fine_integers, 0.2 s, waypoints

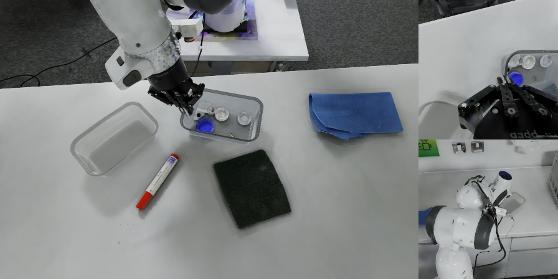R 508 -110 39, 4 24 -97, 21 95 24, 3. Camera 845 -60 552, -46 0 -89, 0 100 0
50823,-10957,3946,3426,30815,3798,317

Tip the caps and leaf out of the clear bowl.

50710,-10957,4140,3486,30812,3791,0
